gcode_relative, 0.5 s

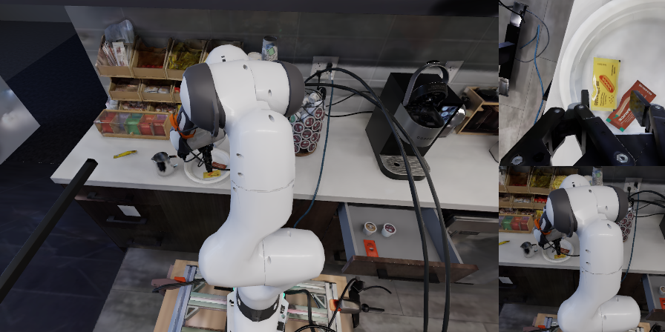R 482 258 66, 0 -1 -100, 94 33 0, 49. Camera -204 2 852, 67 8 -74, 12 -99 0

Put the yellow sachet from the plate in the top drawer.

G91 G1 X-0.4 Y-0.1 Z-24.5 A-0.2 B0.2 C0.6 S49.3
